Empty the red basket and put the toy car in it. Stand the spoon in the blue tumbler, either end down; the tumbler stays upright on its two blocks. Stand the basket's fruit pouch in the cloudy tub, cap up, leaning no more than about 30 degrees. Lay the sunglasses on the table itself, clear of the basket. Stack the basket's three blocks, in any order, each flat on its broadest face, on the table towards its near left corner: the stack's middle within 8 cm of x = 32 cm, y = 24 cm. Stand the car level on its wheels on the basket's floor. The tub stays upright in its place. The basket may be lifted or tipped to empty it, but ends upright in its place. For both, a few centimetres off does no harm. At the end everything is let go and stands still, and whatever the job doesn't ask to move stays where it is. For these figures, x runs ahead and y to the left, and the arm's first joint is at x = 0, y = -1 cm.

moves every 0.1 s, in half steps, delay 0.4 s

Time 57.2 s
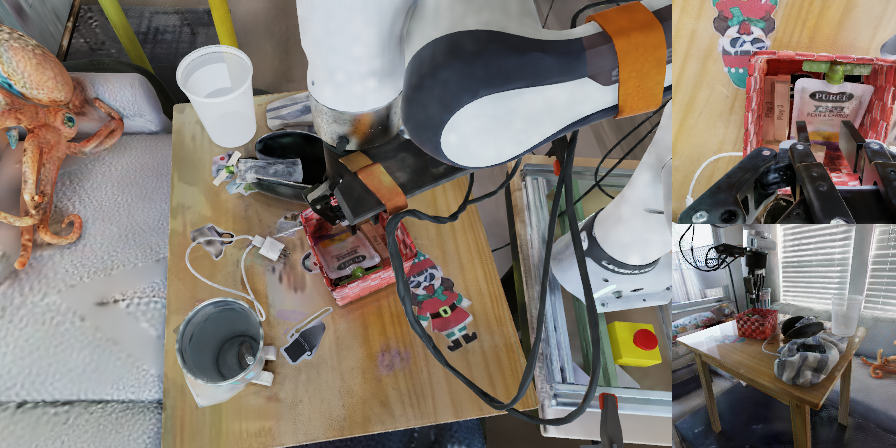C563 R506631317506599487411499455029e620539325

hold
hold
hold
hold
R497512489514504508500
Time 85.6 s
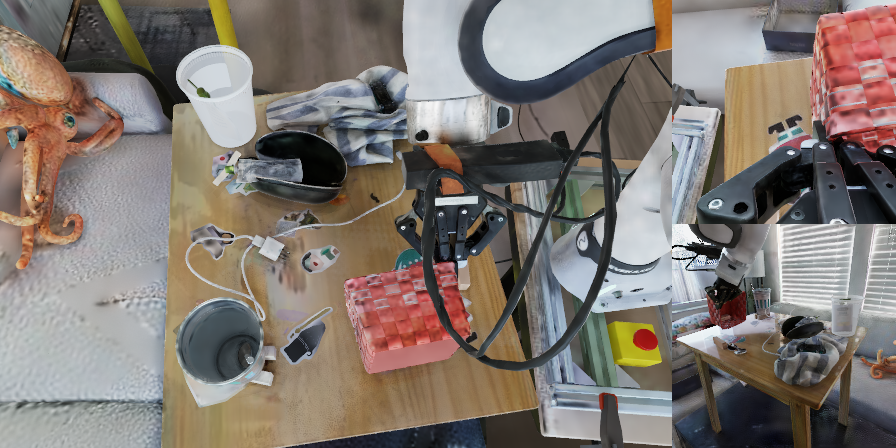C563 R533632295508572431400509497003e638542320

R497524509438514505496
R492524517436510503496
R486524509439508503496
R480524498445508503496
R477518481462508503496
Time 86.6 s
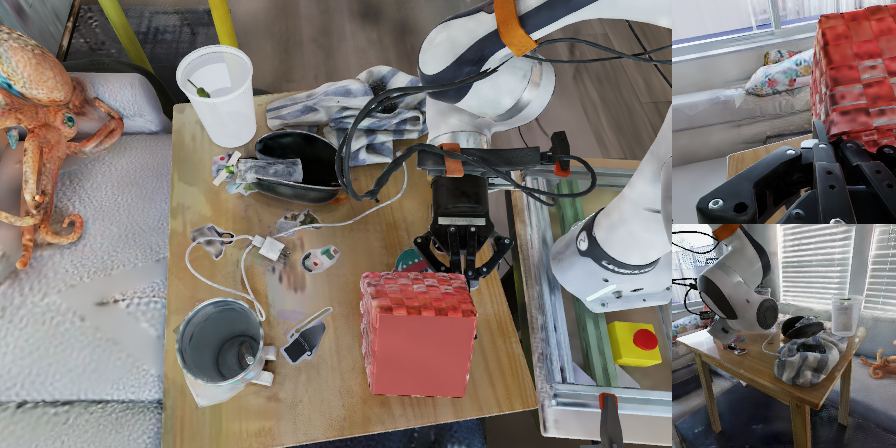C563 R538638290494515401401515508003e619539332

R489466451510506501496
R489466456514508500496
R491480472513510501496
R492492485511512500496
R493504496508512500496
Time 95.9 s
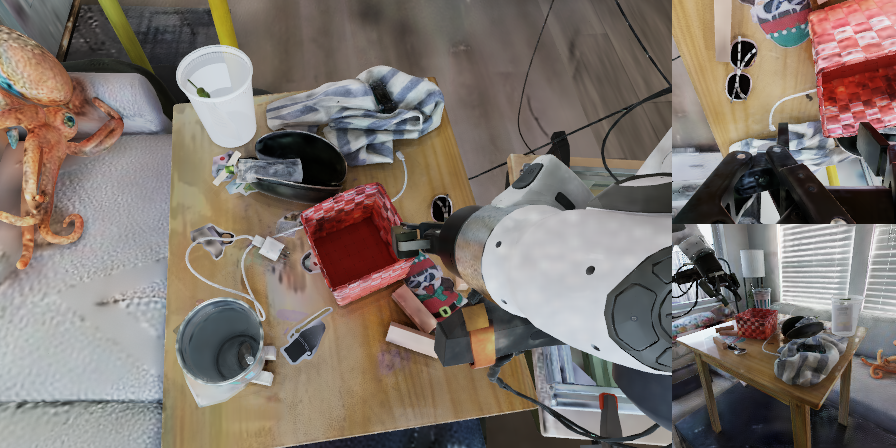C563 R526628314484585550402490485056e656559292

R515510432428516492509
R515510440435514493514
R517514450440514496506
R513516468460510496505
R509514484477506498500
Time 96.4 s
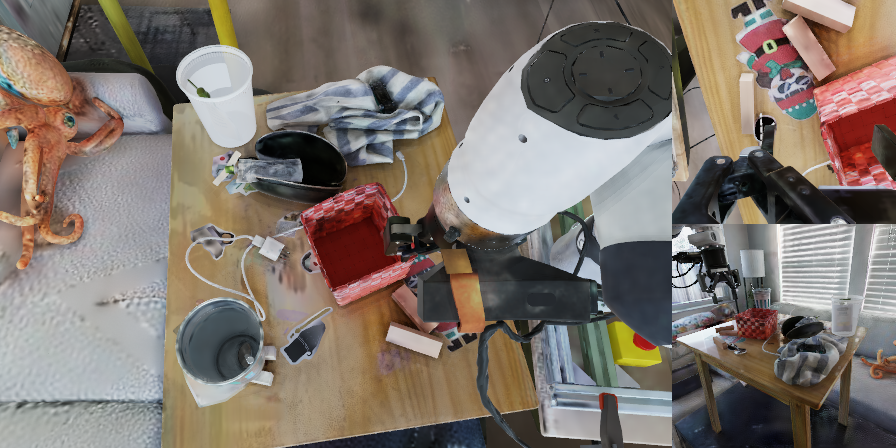C563 R528628303497599509400497500078e650551301

R505514494490502499500
R503512497493500499500
R500510500
R500510503
R499508504
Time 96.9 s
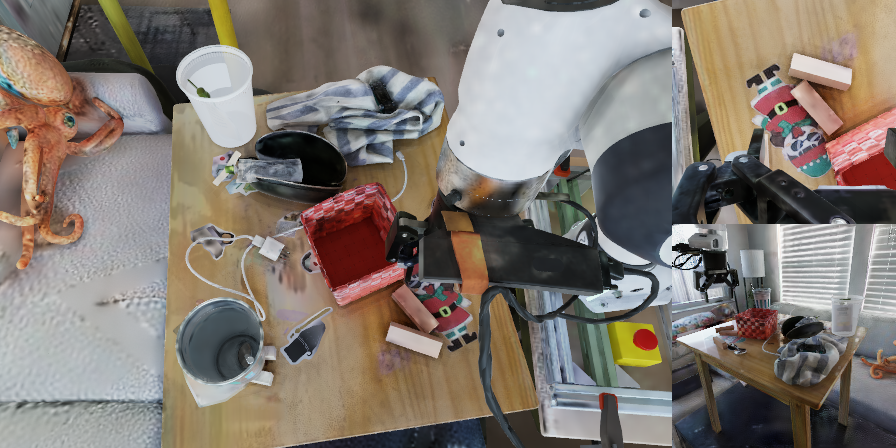C563 R530629296498598482400499508088e651549307

R497506503
R497504500
R496502499
R494502497
R494500500
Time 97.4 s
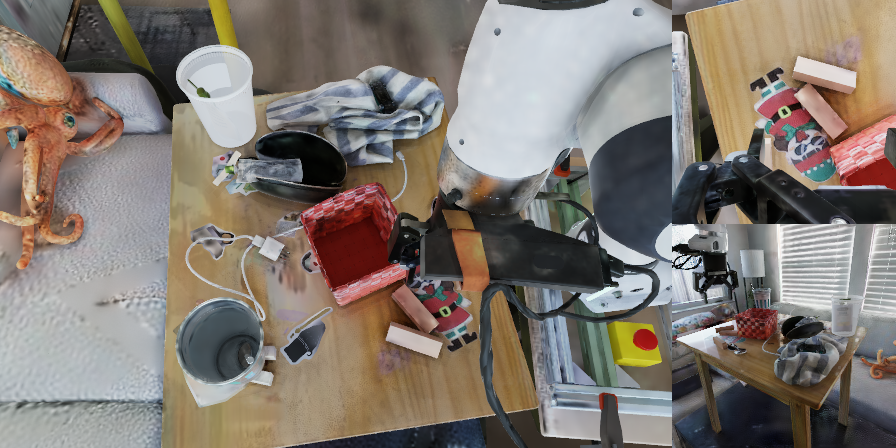C563 R531630296499598479400500508088e651549307

hold
hold
hold
hold
R496512493517506497500
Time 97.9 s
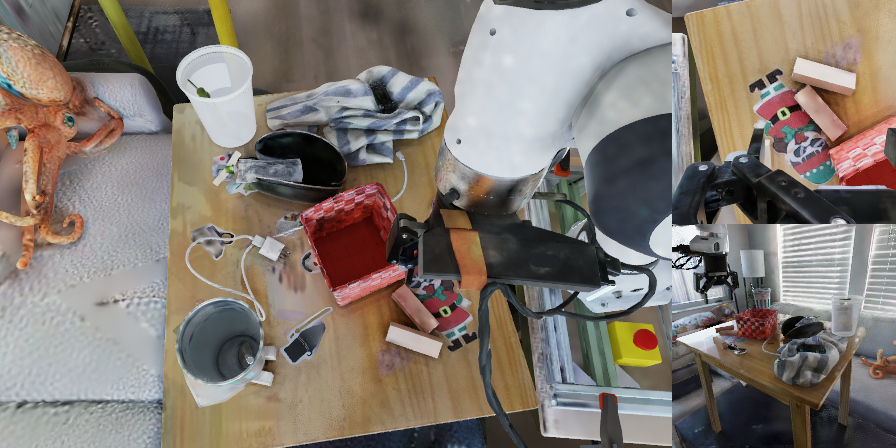C563 R530630296499598479400500507088e651549308

R491524486534512493500
R488536481553520490500
R482540478566522485500
R477538478572524485500
R470536480572526485500
R471534481567528484500
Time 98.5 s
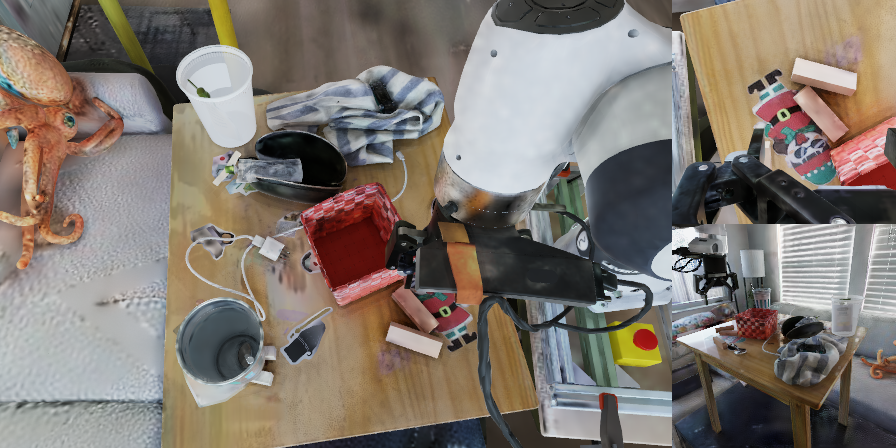C563 R530632294499599485401501510088e649549307

R473532480566528483500
R475546482553524484500
R477560484542520487500
R483560492525514491500
R489552500515510492500
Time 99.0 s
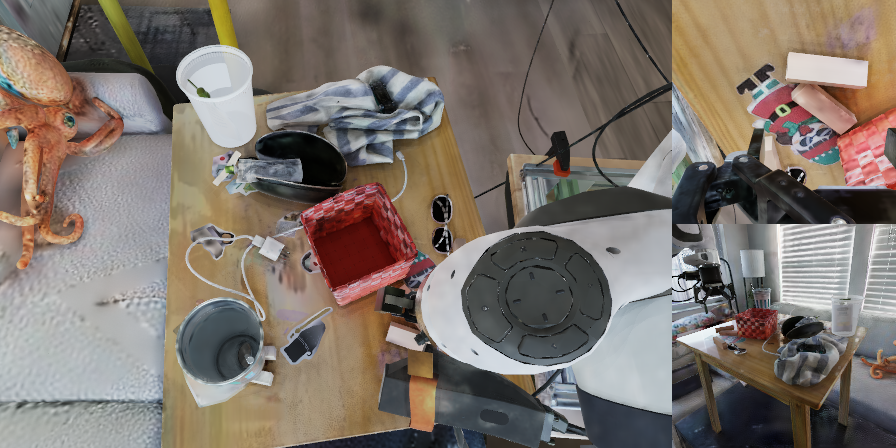C563 R528642289507596527403500524088e638549298

R492534503508506497500
R489522503506504500500
R489518500506502503500
R490520502
R490514502
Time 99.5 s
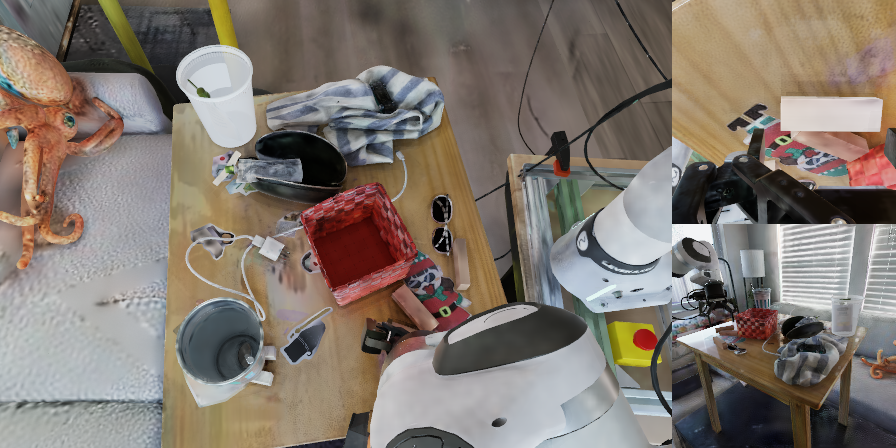C563 R527656287517588545405501533088e620549293

R493508504
R492502506
R492500506
R492500506
R495500506
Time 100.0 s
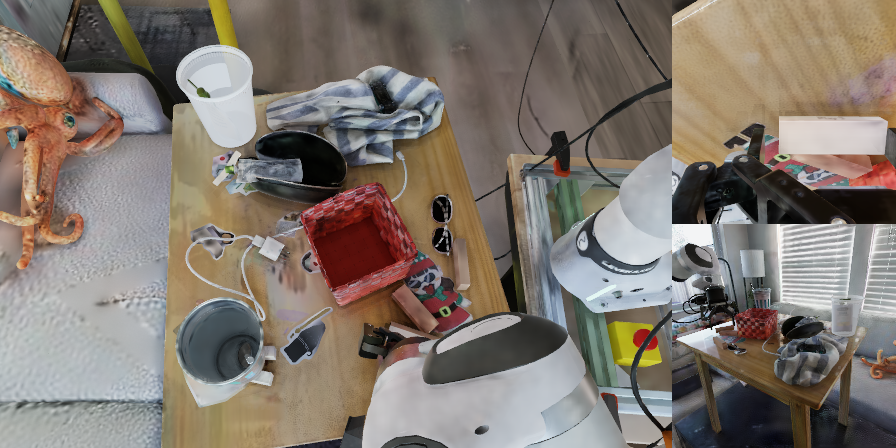C563 R526659286517587546406501533088e618549292

R493500504504502501460
R493498504504500501460
R494496503503500500460
R497494500501500501460
R499496499500500500460
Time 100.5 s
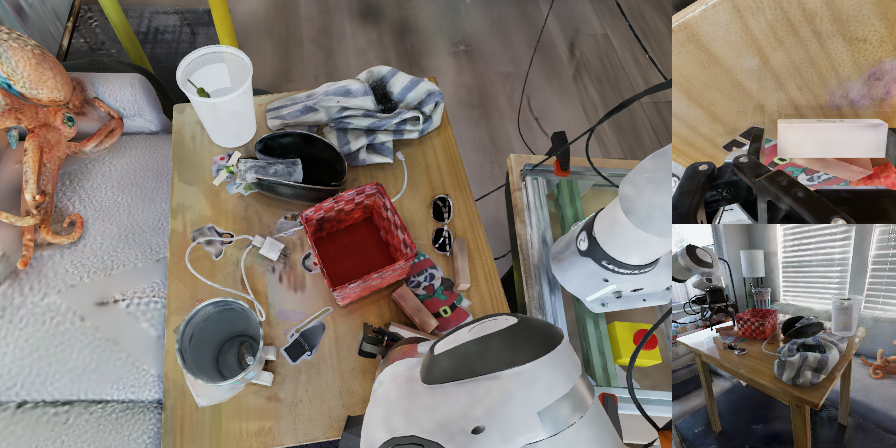C563 R526660287517587546406500534087e617549292

R501496499500500500460
R503496500500500500460
R503498500
hold
hold
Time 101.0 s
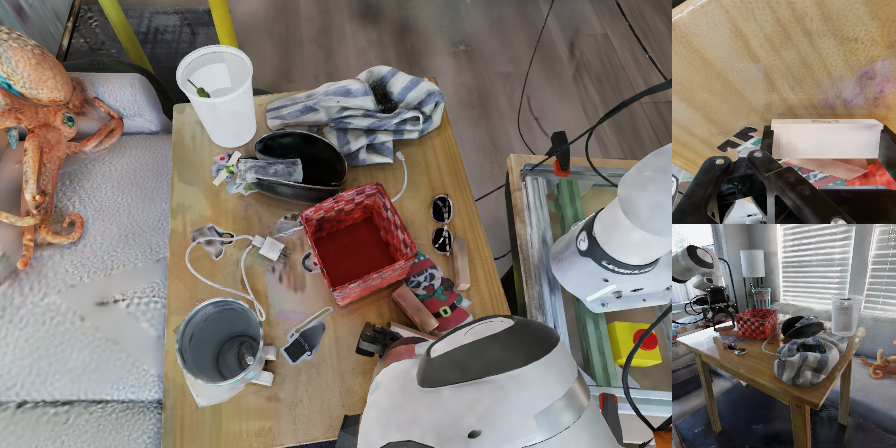C563 R525660287516587547406499534074e616550291

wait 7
R503500503
hold
hold
hold
hold
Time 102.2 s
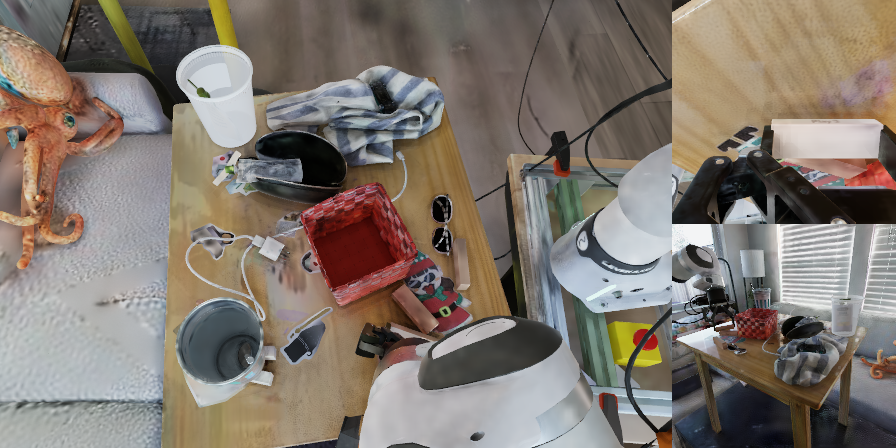C563 R525660287516587547406499534074e617549291

R500478500
R500454500
R511428491487492502490
R521410481473486505490
R536430471453476506490
R550460465439468506490
R554490463428464509490
R550502467427462516490
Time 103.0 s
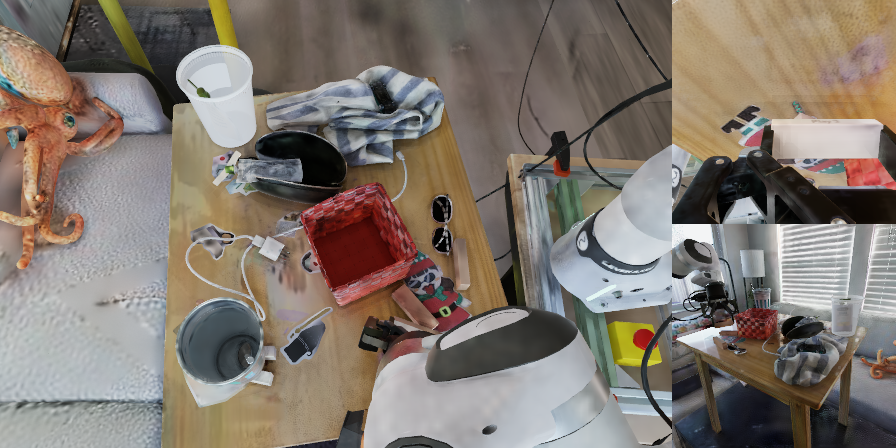C563 R526653287515587546406498534074e620548294

R549508475429462523490
R547510476430464528490
R539534485446472526490
R527558492462482522490
R511560500481490518490
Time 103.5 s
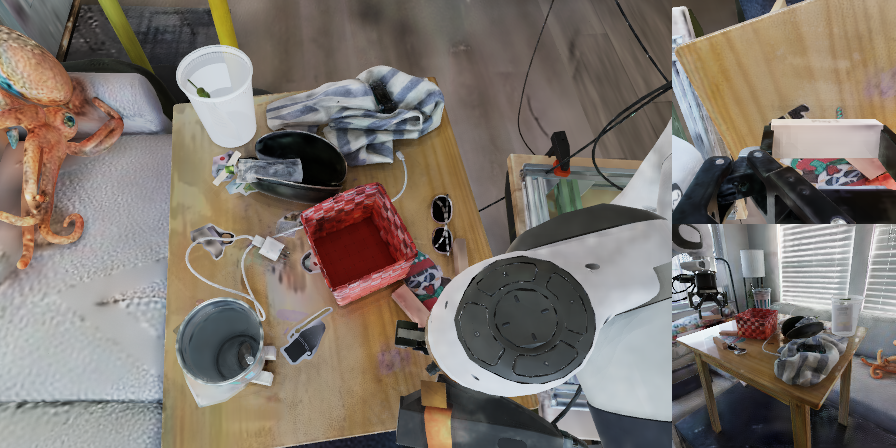C563 R535647280511599511402510516074e637545307

R499552501489496514490
R489536500493498513490
R484528496495500511490
R483516495496500510490
R481508493497500509490
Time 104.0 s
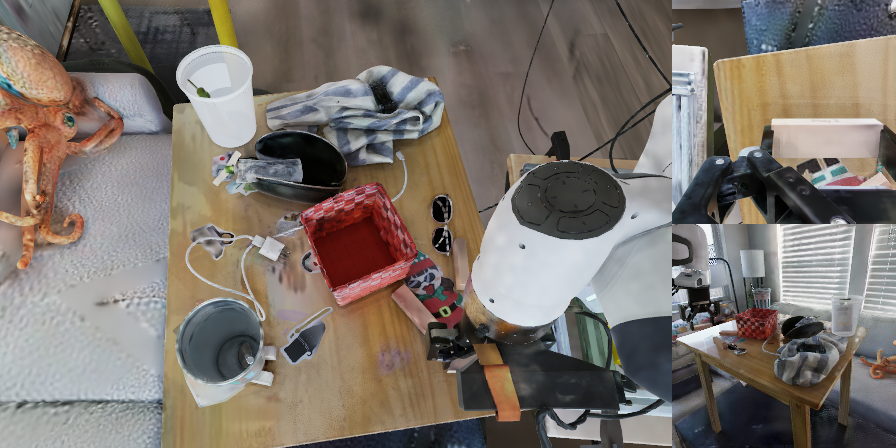C563 R544656277505599484400505500074e649546314

R481500493497500509490
R481498493496500510490
R481496493496500510490
R481496493496500510490
R486496498499500507490
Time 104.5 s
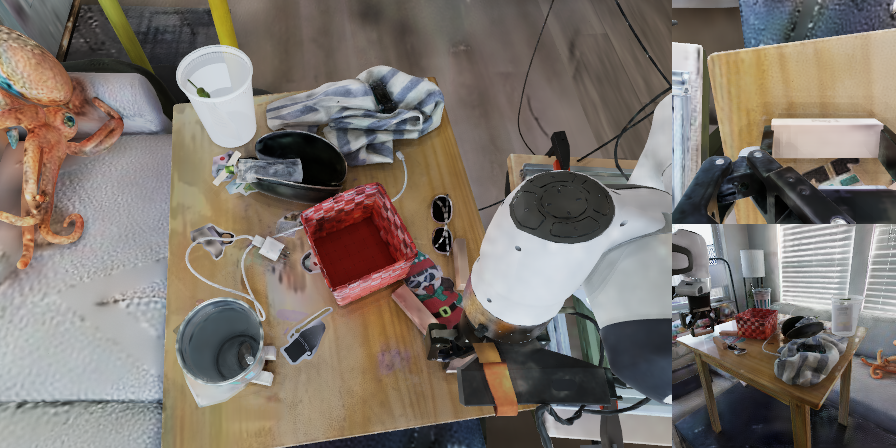C563 R544661278504598483400504499074e648546314

R490498502
R493498504
R496498504
R497498506
R500496503
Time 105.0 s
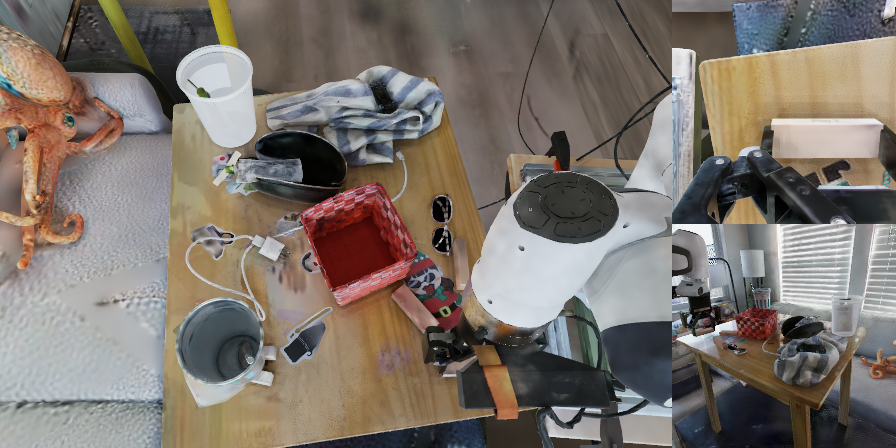C563 R543661276501598482400501499074e647546314

R500496503
hold
hold
hold
R504500501
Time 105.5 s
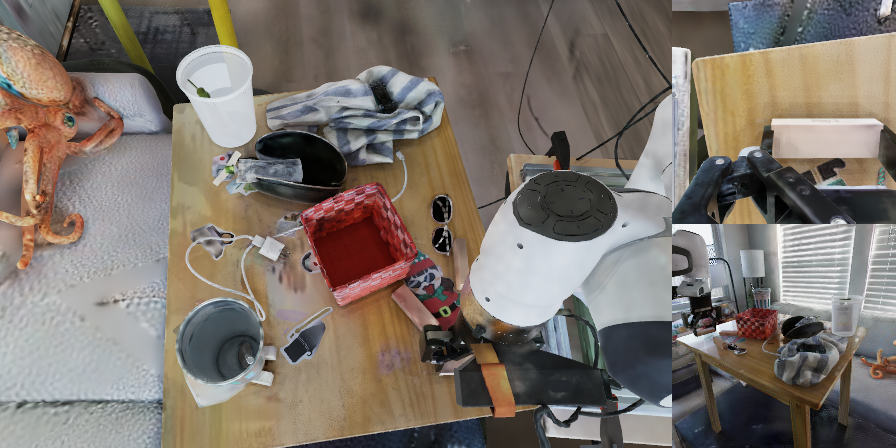C563 R542661277500598482400500499074e647546314

R504502501
R504500498
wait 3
R501500499499500499514
R501498499499500499513
R501498499499500499513
R500498500500500500508
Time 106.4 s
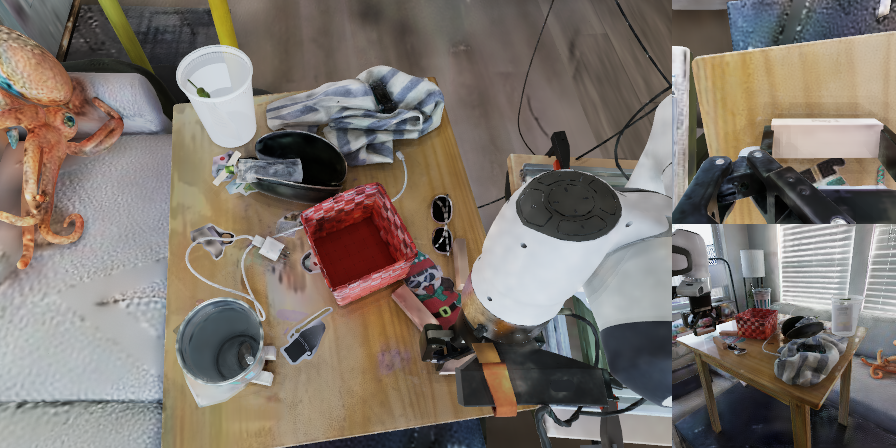C563 R542661277500598482400500499074e648546313

hold
hold
hold
hold
hold
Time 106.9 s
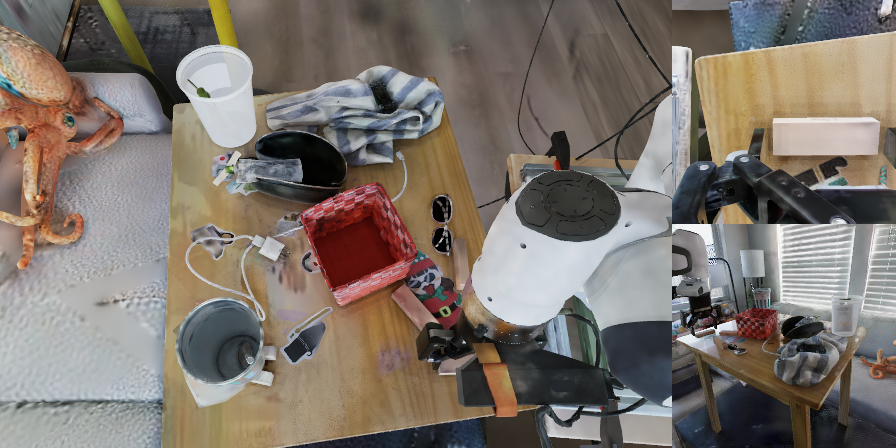C563 R542661277500598482400500499087e649547313

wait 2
R500478500
R500458500
R490424510501494501500
R481400523503486503500
R463404548511466505486
R448420567516450507486
R441454577521438506470
R437482578521430504479
R436504577523428502467
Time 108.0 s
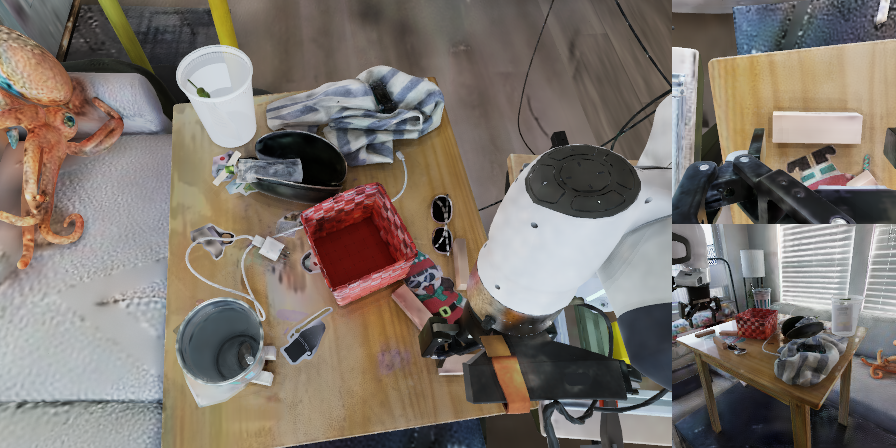C563 R541651277501598481400500495086e652548314

R433514574521428501474
R434520564517442500483
R436524553511458500492
R450520533507474501500
R464516518504484501500
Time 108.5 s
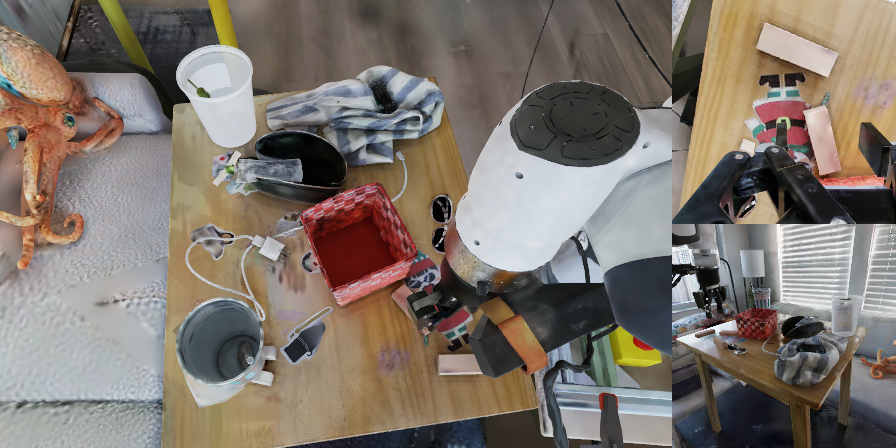C563 R533642291499600494409497458052e649547314

R473510508503490503500
R477508503503492503500
R479506505503494503500
R479506505503494503500
R483508503
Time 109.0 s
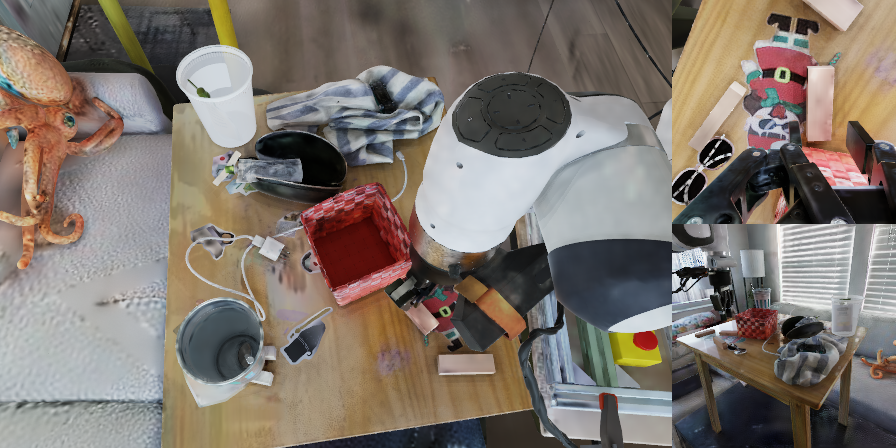C563 R527644298501600499419500441040e641543315

R489506500
R493504499
hold
hold
R503498497
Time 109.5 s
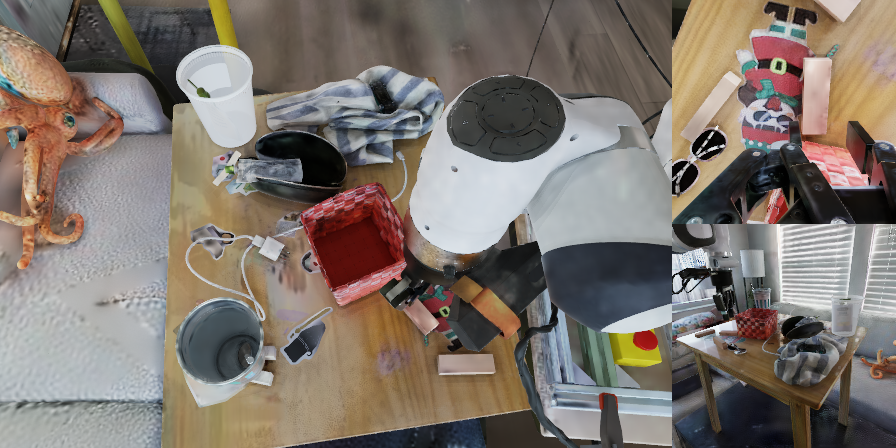C563 R525645299500600500421500439040e639543316

R504498498
R504498498
hold
hold
hold
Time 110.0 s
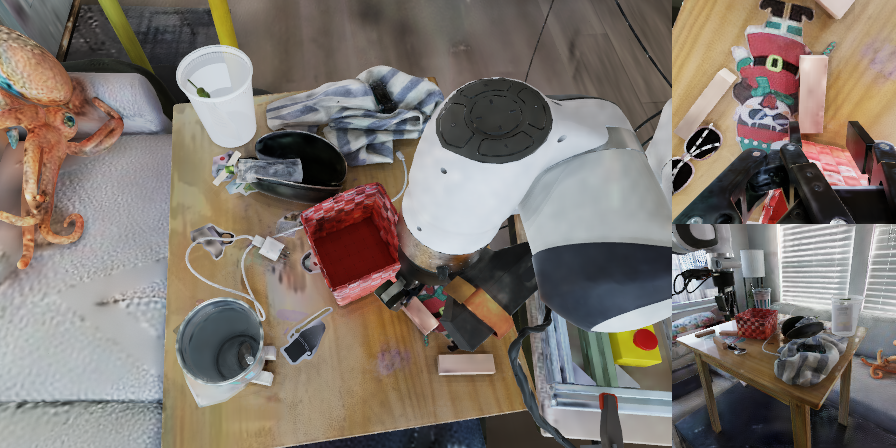C563 R524645299500600500422500438040e637542316

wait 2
R506516497
R511534491
R514556488
R515574484
R512574484
R508566486
R504554487
R500546489
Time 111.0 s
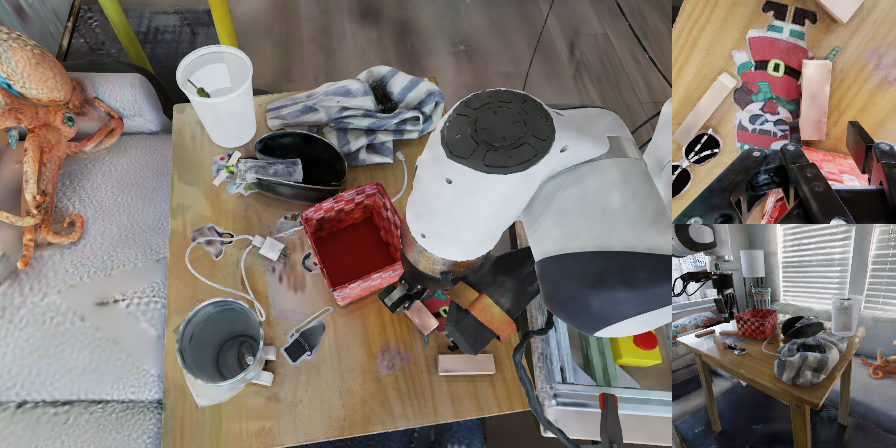C563 R525648298500600500422500437040e637542316

R500534489
R500524489
R498518490
R498512490
R500512492
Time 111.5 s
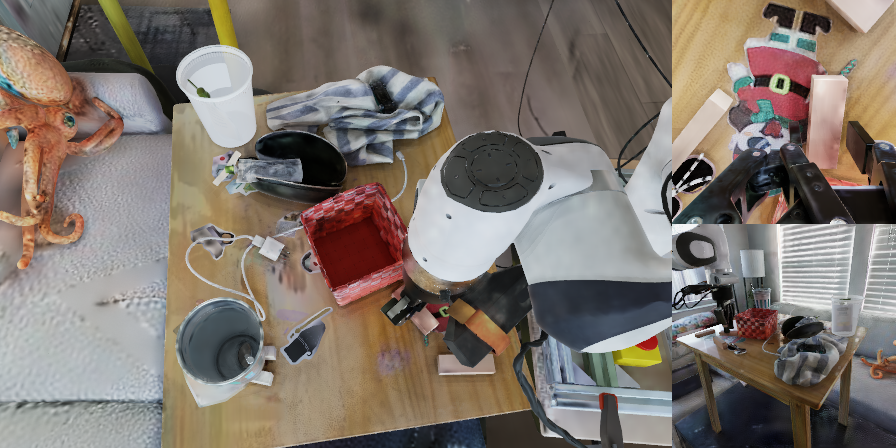C563 R526657298500600501423500437040e634542317

R500510492
R500508494499504499460
R499504499500504500460
R499502501500502500462
R499498501499500501472
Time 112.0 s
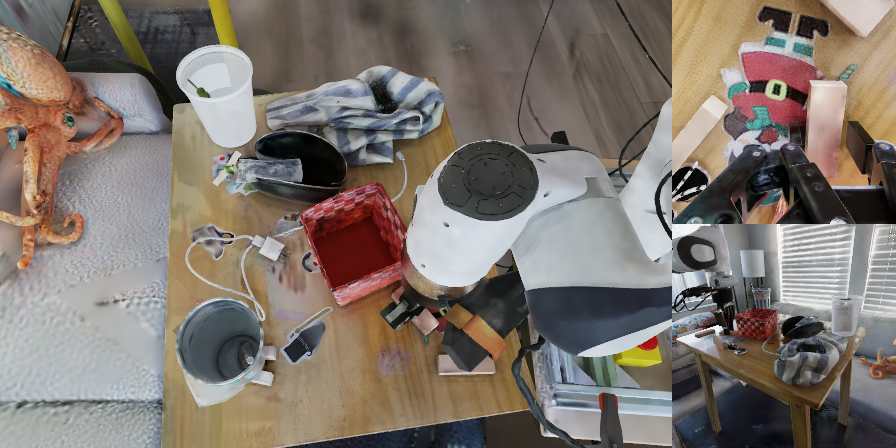C563 R526659297500600501422500437040e632541317

R499498501500500500476
R500498500500500500476
R501498501500498500476
hold
hold
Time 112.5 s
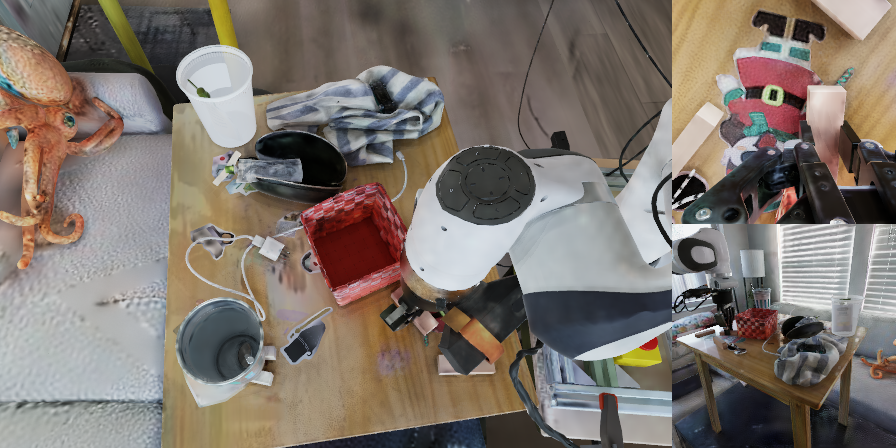C563 R526660296500600500421500439024e632541316

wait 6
R500478500
R500456500
R508424491500490500490
R518398481500480500490
R530406468500460500490
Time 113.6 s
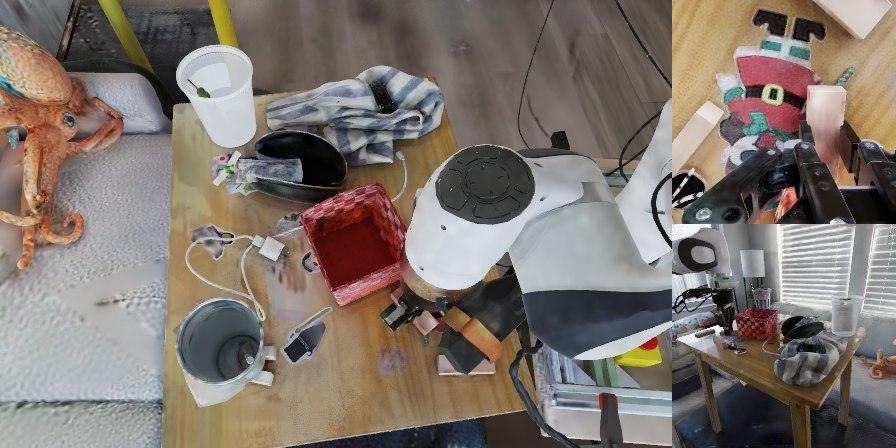C563 R526660296500600500421500438024e632541316

R541424456500444500490
R548454452500432497490
R551476452500428497490
R550488453498426496490
R548496458498424496490
